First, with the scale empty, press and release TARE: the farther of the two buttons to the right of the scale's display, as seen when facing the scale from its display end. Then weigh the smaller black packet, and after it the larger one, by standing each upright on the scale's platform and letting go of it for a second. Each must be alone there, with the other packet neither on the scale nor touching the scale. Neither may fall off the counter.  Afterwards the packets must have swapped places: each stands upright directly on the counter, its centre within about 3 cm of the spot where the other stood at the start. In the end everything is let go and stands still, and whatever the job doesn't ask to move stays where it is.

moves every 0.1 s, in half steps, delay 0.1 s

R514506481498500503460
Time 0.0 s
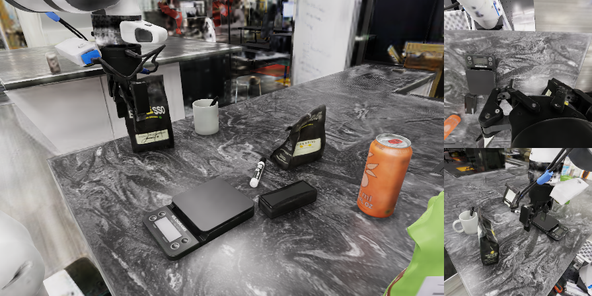C528 R448564392494600499436497577089e405480283

R528512461494500505460
R546518440490500510460
R558522423489500512460
R562520411486500512460
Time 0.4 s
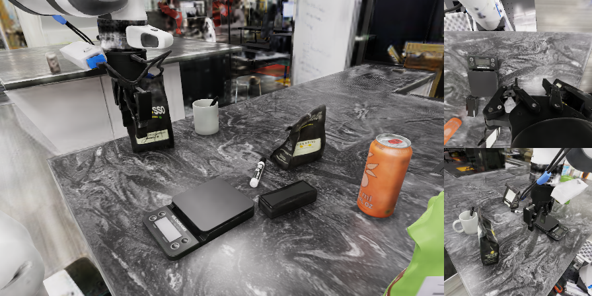C528 R451566388492600497437497578063e406480283

R561520409485498514460
R558518406486498512460
R557518408486498512460
R557518408486498512469
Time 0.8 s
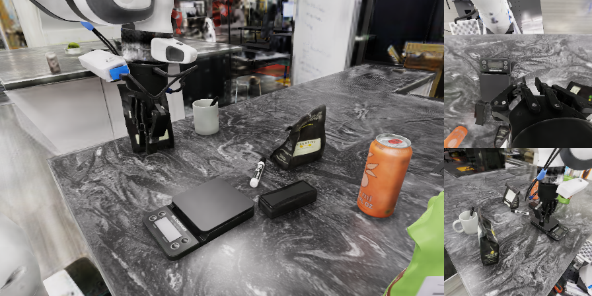C528 R460570377486599492439497579026e407480283

R555518407486498512478
R554520408488498513487
R556520410488498513500
R556520410487498515500
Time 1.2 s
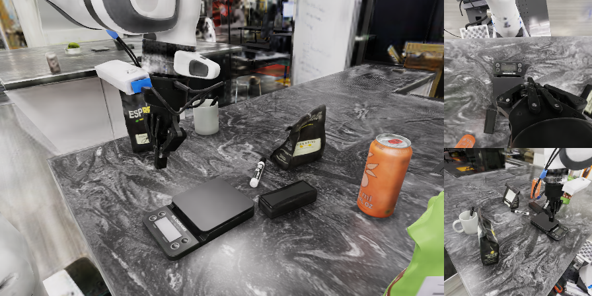C528 R469573365481597487439498579000e407479284

R552520414487498515500
R538514434489496512500
R532510442490496510500
R528508448490496510500
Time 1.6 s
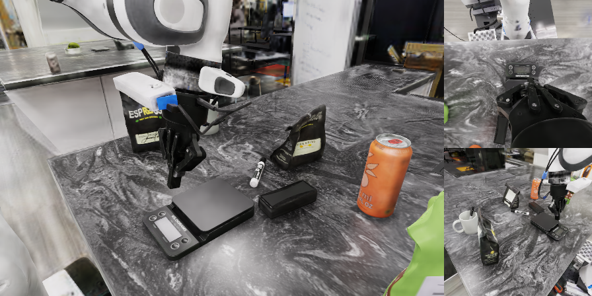C528 R476577355476596484440499580000e409478285

R526504450491498509500
R526504454491498509500
R520500462493498507500
R517498466494498508500
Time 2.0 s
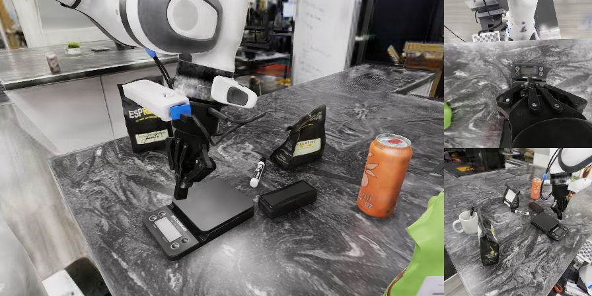C528 R479579349474595481440500580000e411478287

R517496470494496508500
R517496470494496508500
R517494470493498507500
R517494470493498507500
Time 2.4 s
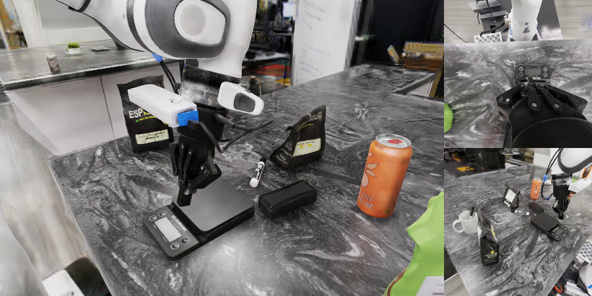C528 R481580347473594480440500580000e412477288

R517492473494498508500
R514490478495498506500
R513488482495498506500
R511486485496496505500
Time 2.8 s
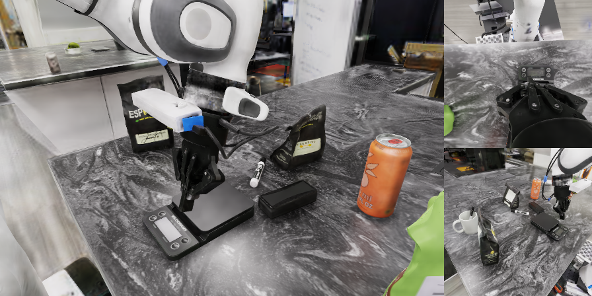C528 R482581345472594479440500580000e412477288

R509486487496496505500
R509486487496496505500
R509486487496498505500
R510488490
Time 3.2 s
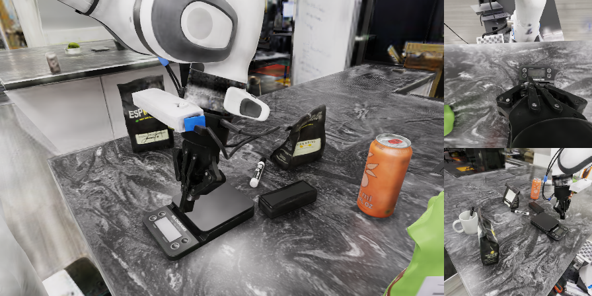C528 R482580344471593478439500580000e413477289

R507492493
R504496498
hold
hold
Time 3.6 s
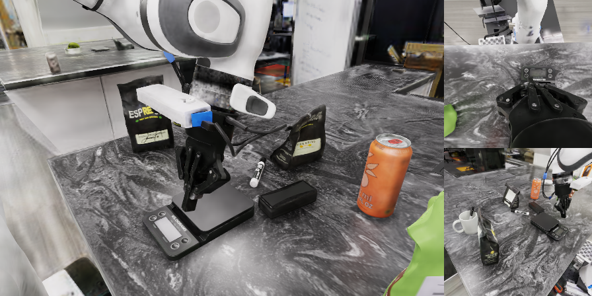C528 R483579343470593477439500579000e413477290

hold
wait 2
R489516492
R482532484
R480534483
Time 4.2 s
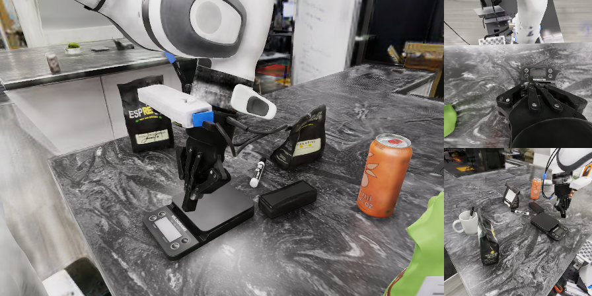C528 R483579342469592477439500579000e414477290

R481544481
R488548486
R491548489505500494500
R493546493505500494500
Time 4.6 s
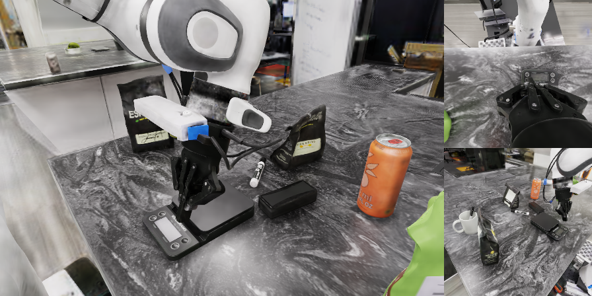C528 R481583340468591475439500579000e414477290

R496542495505500494500
R500538497505500494500
R501536498505500494500
R501536498506502495500
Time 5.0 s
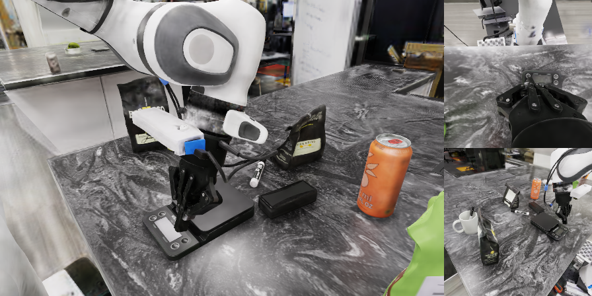C528 R480587339468591475438500579000e414477290

R502536501505502496500
R502532501505502496500
R502528501504502495500
R503522502504502495500
